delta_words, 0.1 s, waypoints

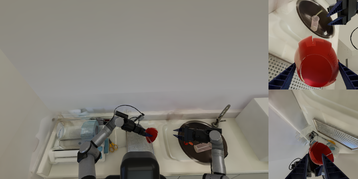R 279 1032 515, -78 47 41, -9 56 -82, 31. L 82 1026 511, 87 49 -5, 30 -61 -74, 89. Camera 1191, -2 72 69, 100 3 0

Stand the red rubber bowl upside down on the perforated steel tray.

R right 14 down 8 near 1 tipnear 1 cw 1 tipright 5 open 6 L left 10 down 12 near 12 tipaway 4 cw 4 tipleft 6 close 7
